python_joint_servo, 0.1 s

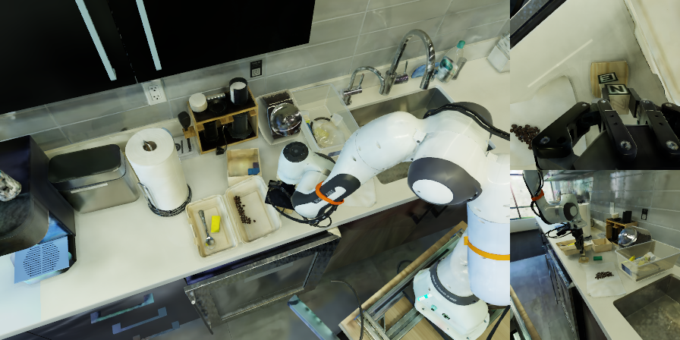R joints 32 26 -12 -129 -7 160 79, 527 181 72, 12 -8 -99, 78 63 4, 30. Camera 74 634 1188, 46 -32 -83, -58 -82 0
arm.servo_j([0.561, 0.453, -0.203, -2.259, -0.123, 2.791, 1.380])
arm.gripper.move(0.030)

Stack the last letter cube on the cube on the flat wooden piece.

arm.servo_j([0.550, 0.456, -0.196, -2.276, -0.115, 2.822, 1.373])
arm.gripper.move(0.005)
